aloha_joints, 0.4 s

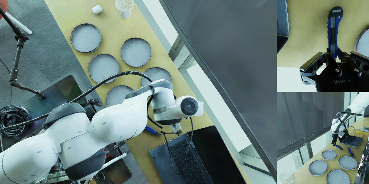R joints -2 64 -8 -78 16 146 -25, 720 -97 45, 7 2 -100, -13 99 1, 28. Camera 500 -61 1185, 7 12 -99, 87 -49 0
[-0.029, 1.117, -0.132, -1.367, 0.282, 2.547, -0.441, 0.32]

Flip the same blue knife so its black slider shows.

[-0.037, 1.185, -0.141, -1.303, 0.297, 2.563, -0.397, 0.00]
